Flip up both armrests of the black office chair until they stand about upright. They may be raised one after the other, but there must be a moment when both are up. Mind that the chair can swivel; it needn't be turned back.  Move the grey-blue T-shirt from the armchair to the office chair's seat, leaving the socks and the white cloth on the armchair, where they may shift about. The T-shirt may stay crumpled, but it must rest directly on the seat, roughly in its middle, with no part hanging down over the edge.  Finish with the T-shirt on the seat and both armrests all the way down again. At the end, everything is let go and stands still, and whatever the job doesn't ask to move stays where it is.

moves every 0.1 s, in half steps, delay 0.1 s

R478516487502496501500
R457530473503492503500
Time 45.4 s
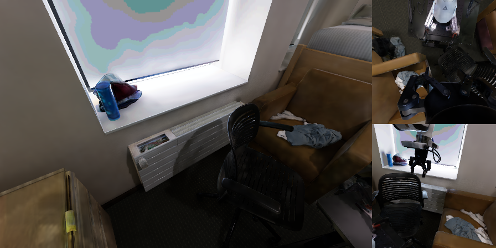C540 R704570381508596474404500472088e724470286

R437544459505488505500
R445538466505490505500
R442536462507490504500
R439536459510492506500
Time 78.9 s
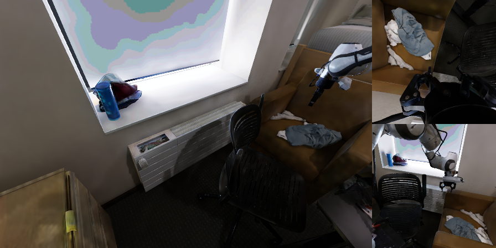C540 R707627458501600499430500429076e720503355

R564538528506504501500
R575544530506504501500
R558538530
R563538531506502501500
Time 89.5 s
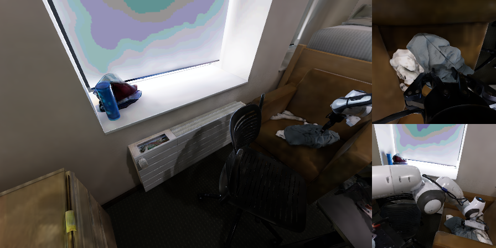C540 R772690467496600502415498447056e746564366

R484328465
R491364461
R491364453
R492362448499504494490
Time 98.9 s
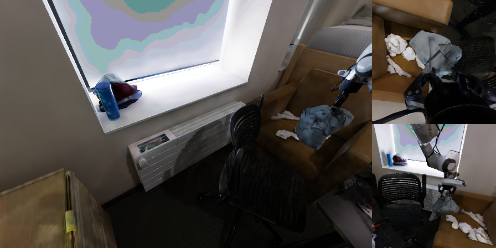C540 R720620435500600496431497427056e726488340

R439486475505496497490
R436488474505496497490
R435490470505496497490
R426490466506496499490
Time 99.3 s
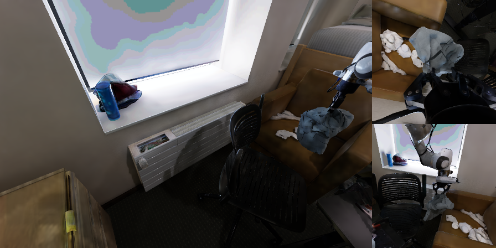C540 R710619429501600495436497423056e723485336

R439490475
R436492474506500499490
R435494470506500499490
R426498464506500499490
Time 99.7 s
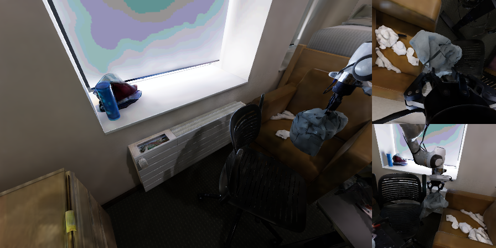C540 R700618423502600494439497421056e720483332

R438498473506500499490
R438500471506500499490
R435502470506500501490
R428504463506500501490
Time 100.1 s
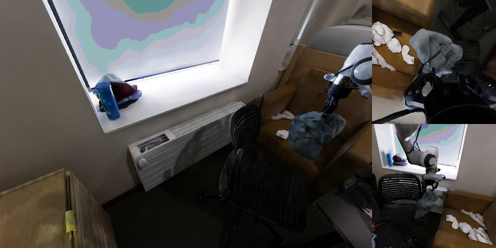C540 R691619415503600494442496418056e717481329

R440502473506502501490
R436504472506502501490
R434506470508502500490
R426510464506500501490
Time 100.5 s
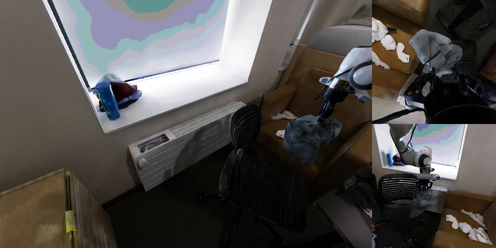C540 R682620408503600493445496417056e715480327

R438508473506502501490
R434510472506502501490
R432510475506502501490
R421514469506500501490
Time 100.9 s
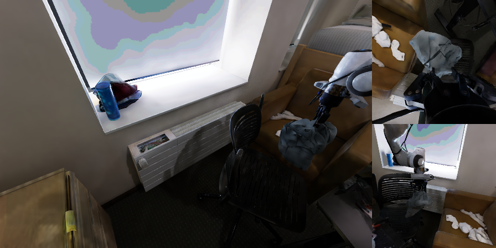C540 R673622401504600493447497415056e712480326

R433510479506502501490
R428514480507502503490
R424518481507504503490
R413524477505504503490
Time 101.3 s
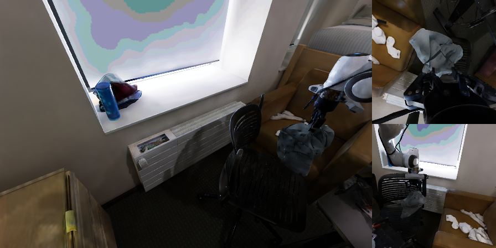C540 R664624394505600494450497414056e709480325

R425524485505504503490
R419530486503504503490
R415534489503506503490
R405538487503508503490
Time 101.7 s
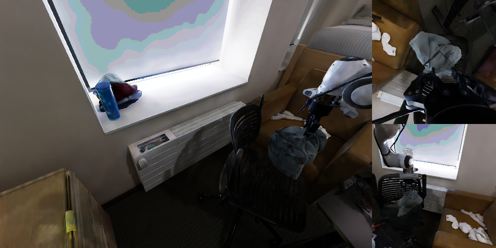C540 R655626388506600495451498413056e706481325

R415532497503508505490
R408534501503508505490
R404536502503508505490
R393542500503508503490
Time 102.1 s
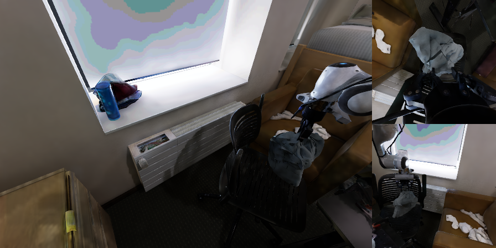C540 R645629383506600495451498413056e702483327

R406538503503508503490
R404540502503508503490
R402542504503508503490
R394546502503508503490
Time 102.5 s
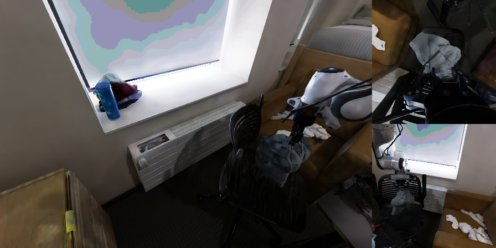C540 R635633379506600495451498413056e697486330

R409542507503508503490
R407544505503508503490
R404546504503508503490
R396550502503508503490
